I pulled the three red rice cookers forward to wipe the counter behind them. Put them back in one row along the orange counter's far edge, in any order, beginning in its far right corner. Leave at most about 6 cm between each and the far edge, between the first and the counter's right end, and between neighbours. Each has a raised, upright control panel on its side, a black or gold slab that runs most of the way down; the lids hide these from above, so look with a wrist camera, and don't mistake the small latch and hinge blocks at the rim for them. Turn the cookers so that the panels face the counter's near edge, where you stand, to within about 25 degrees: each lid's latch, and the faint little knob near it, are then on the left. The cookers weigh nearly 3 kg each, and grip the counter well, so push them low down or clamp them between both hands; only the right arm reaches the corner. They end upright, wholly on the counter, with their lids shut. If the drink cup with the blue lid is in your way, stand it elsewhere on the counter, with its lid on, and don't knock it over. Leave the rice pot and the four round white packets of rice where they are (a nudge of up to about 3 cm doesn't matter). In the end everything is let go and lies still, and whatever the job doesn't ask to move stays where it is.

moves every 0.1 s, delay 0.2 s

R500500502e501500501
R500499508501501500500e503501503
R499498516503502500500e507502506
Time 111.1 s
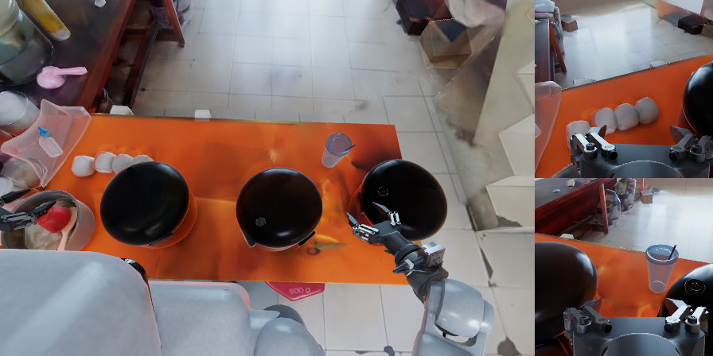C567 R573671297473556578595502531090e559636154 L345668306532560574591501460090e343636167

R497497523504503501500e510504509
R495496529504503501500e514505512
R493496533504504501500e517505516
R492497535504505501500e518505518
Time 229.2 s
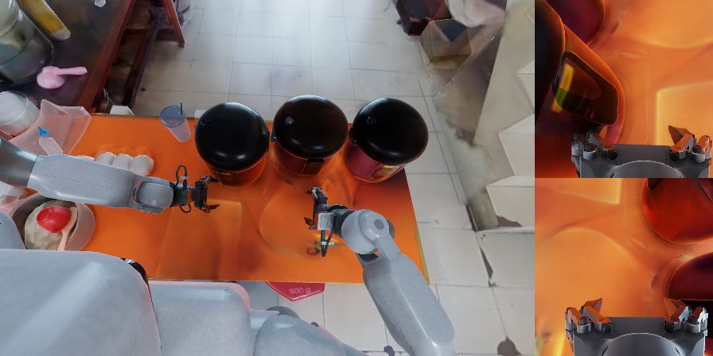C567 R540700308475586544505456590089e589624188 L462720325549581530496537407088e362596302

L502492529505498499500e505495501
L502491529505497499500
L501491530505497499500
L501491531505497499500
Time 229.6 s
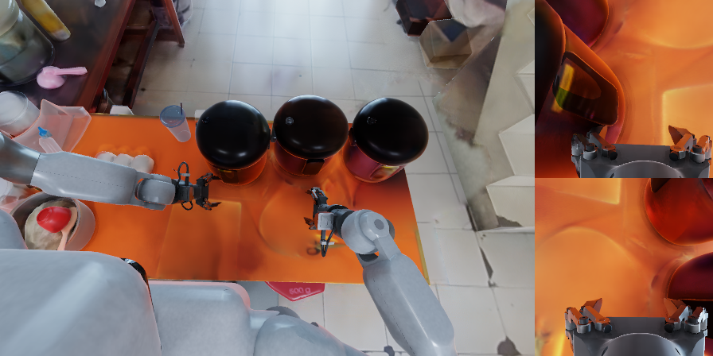C567 R540700308475586544505456590089e589624188 L463720327549582530497537407088e364596302

L502490533505497499500
L502490533506497499500
L501490530506497499500
L501490528505497499500
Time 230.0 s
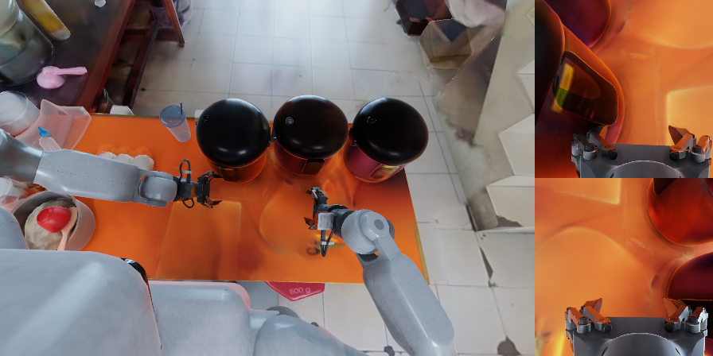C567 R540700308475586544505456590089e589624188 L464720329549582530497536407087e365595303

L501490533506497498500
L501491531505498498500
L500489531506497499500
L501488535506497499500
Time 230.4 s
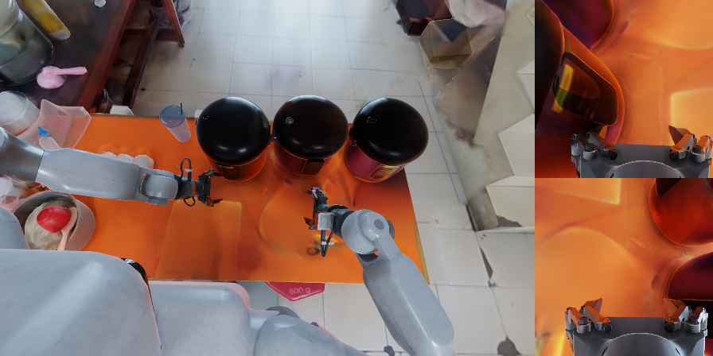C567 R540700308475586544505456590089e589624188 L465720330549582530497536407088e366595303

L501491533505497499500
L501490533506497498500
L501489533506497498500
L501489533506497499500
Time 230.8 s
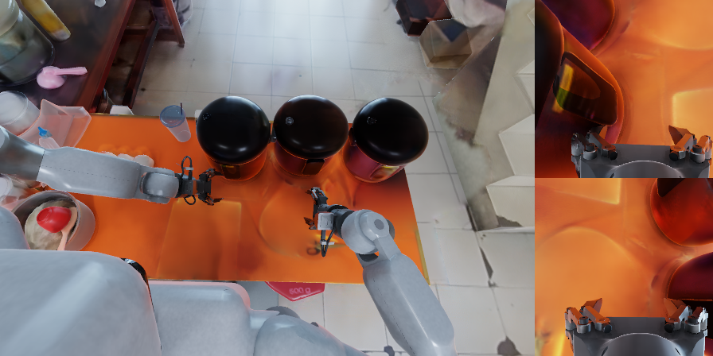C567 R540700308475586544505456590089e589624188 L465720331549582530497536407088e366595303

L500489530506497499500
L500489528506497499500
L501489529506497499500
L501489528506497499500
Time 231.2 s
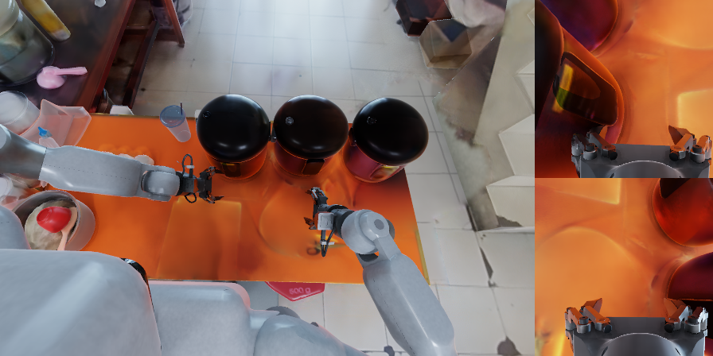C567 R540700308475586544505456590089e589624188 L465720333549582530498536407087e367595304

L501488531506497498500
L500490528505498498500
L500490527506498499500
L500500500500500500500
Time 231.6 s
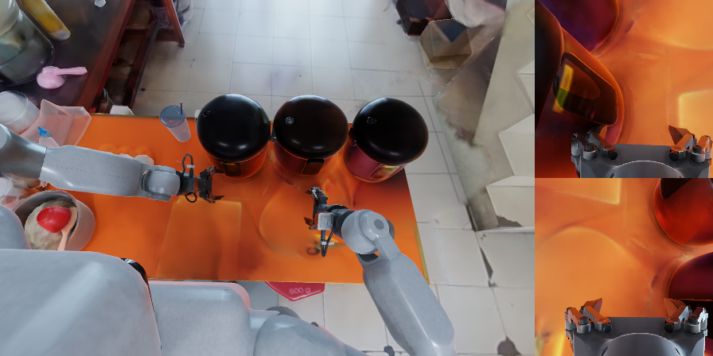C567 R540700308475586544505456590089e589624188 L466720333549582531498536407088e367595304

L500500500
L500499503
L500499503
L500499503
L500499503
L500499503
L500499503
L500499503
L500499503
L500499503
L500499503
L499495498
L497491494
L495479485
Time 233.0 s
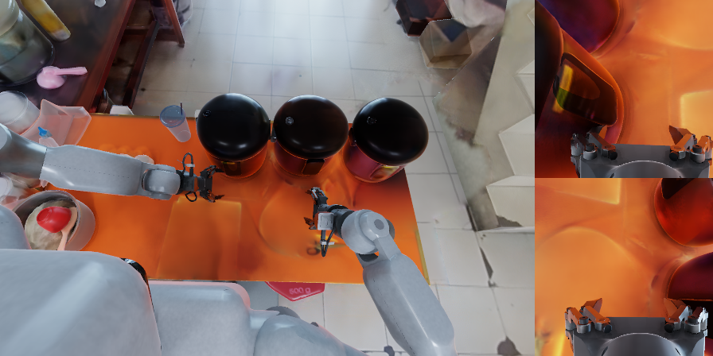C567 R540700308475586544505456590089e589624188 L466719334549581531498536407089e366595303

L494471476
L494463468
L492461464
L492461462
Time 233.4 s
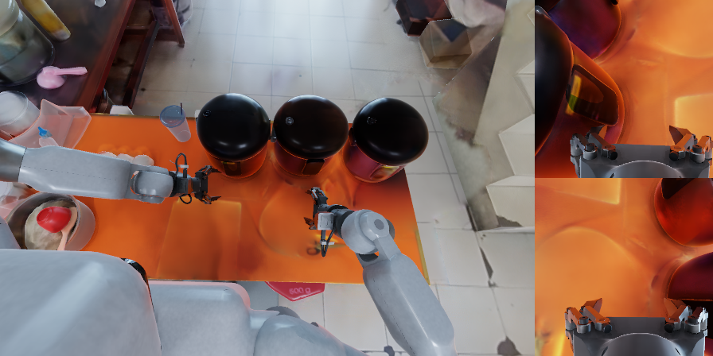C567 R540700308475586544505456590089e589624188 L463710329549581532499537407089e361589298

L492462463
L496478476e493480482
L500494489e502488494
L498502496
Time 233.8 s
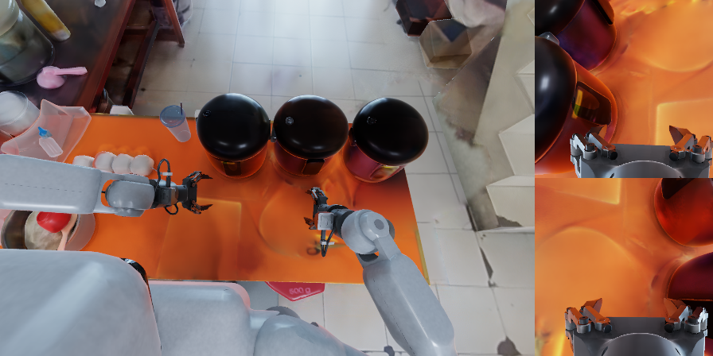C567 R540700308475586544505456590089e589624188 L460694317549581532499537407089e353580289

L498502496
L499502496
L499503496
L499502497
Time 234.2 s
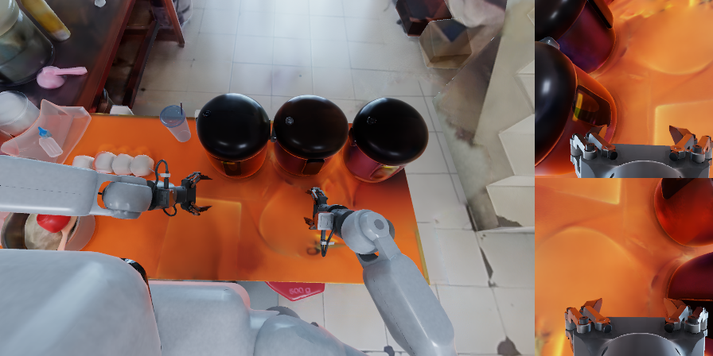C567 R540700308475586544505456590089e589624188 L460693316549581532498538407089e354577287

L499501498
hold
hold
hold
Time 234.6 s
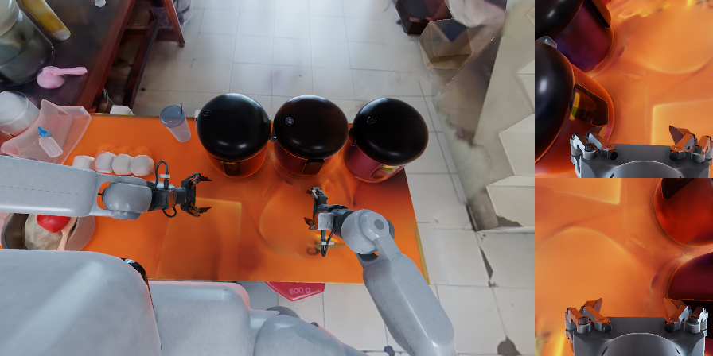C567 R540700308475586544505456590089e589624188 L460694315549581531498537407089e354577287

hold
hold
hold
hold
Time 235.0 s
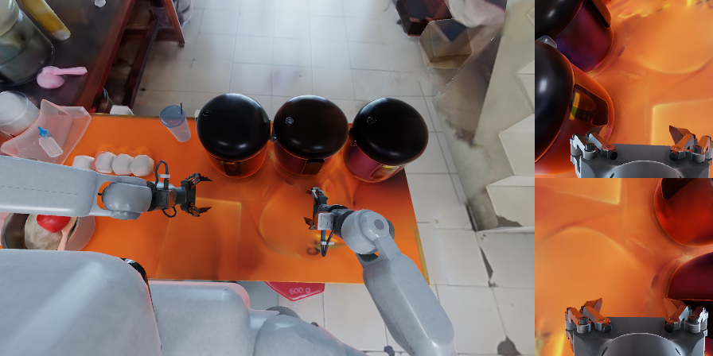C567 R540700308475586544505456590089e589624188 L460694315549581531498537407089e354577287

hold
hold
hold
hold
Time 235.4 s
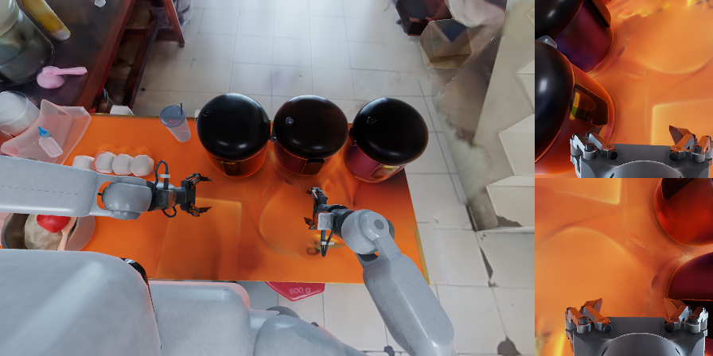C567 R540700308475586544505456590089e589624188 L460694315549581531498537407089e354577287

hold
hold
hold
hold
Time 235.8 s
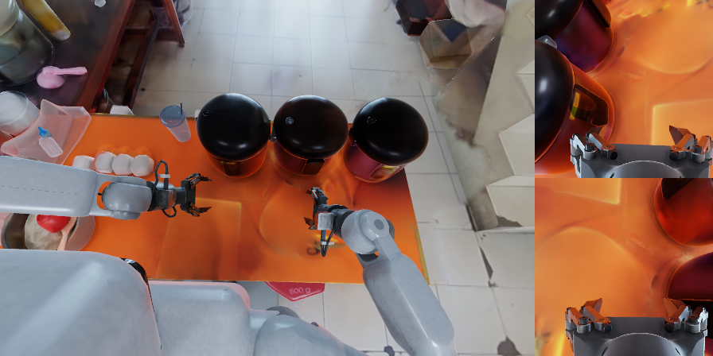C567 R540700308475586544505456590089e589624188 L460694315549581531498537407089e354577287

done
